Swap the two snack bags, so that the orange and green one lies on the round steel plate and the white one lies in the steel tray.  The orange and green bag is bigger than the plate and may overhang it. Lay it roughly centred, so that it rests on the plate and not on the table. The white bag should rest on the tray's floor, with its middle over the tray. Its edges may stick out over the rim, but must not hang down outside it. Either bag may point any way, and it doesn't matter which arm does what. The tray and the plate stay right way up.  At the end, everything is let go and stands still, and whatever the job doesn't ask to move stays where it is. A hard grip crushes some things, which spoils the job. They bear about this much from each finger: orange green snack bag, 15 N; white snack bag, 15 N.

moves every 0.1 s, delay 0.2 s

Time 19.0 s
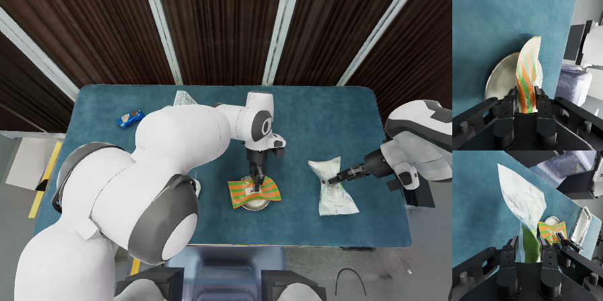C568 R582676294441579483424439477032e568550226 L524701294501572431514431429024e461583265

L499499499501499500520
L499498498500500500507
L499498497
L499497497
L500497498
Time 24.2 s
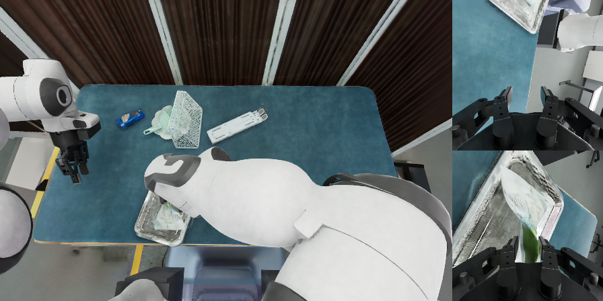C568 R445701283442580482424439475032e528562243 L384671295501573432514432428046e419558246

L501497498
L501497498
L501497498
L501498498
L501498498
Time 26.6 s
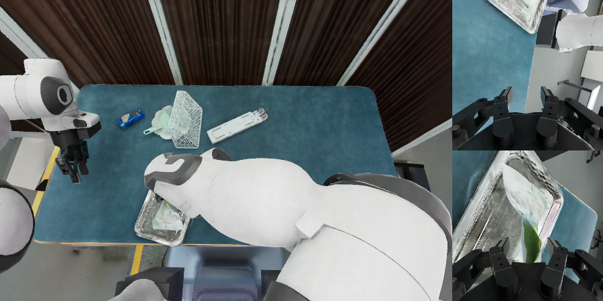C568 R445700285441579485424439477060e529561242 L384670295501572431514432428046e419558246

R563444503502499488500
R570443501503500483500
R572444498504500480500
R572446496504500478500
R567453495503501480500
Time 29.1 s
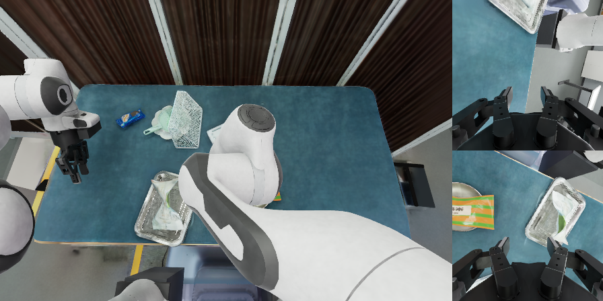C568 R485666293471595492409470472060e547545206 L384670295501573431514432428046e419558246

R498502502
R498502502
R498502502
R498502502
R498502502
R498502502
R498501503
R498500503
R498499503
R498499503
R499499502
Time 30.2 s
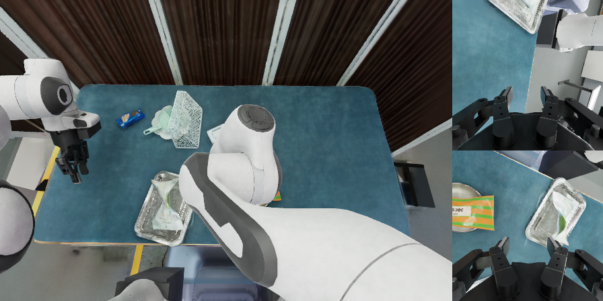C568 R485667293471595492409470473060e547545207 L384670295501573431514432428046e419558246

hold
hold
hold
hold
hold
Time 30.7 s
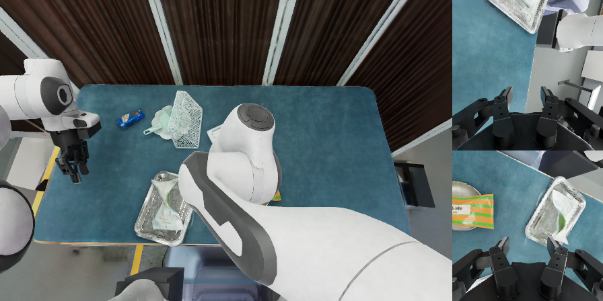C568 R485666293471595492409470473060e547545207 L384670295501573431514432428046e419558246

done
